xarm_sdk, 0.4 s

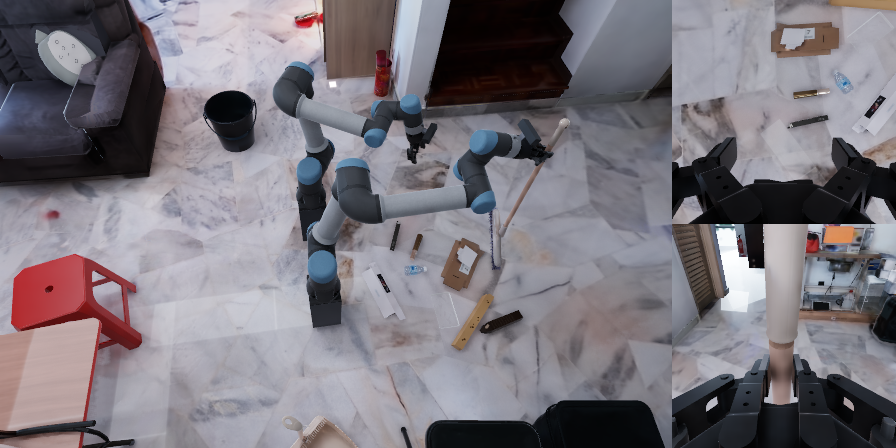R 786 -144 947, 93 6 -36, 6 -100 0, 18. L 476 162 648, 26 -7 -96, -60 -79 -11, 85. Camera -50 -978 1971, 8 53 -84, 99 -14 0
right.set_servo_cartesian([785.6, -144.2, 947.4, 179.8, -68.6, 3.8])
right.set_gripper_position(181)
left.set_servo_cartesian([476.0, 162.2, 648.0, -173.6, -14.4, -39.0])
left.set_gripper_position(850)

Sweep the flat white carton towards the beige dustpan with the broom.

right.set_servo_cartesian([784.8, -144.0, 948.7, 180.0, -68.7, 3.6])
right.set_gripper_position(0)
left.set_servo_cartesian([609.5, 56.1, 697.7, -168.8, -33.0, -37.6])
